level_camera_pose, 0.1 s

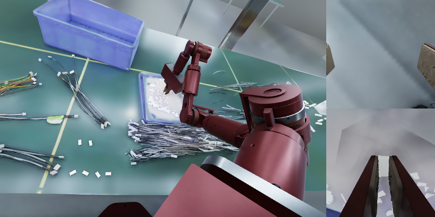R 216 600 588, -1 100 0, 55 0 -83, 8. L -506 805 -176, -40 85 34, 66 1 75, 74. Base. Head -52 62. Camera 654, 25 77 59, 95 -31 0
R554650397499600500555500417008 L373701206460585534566501575074 B500500500 E500500

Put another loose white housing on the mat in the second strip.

R554649397499600499555500417000 L373701206460585534566501576074
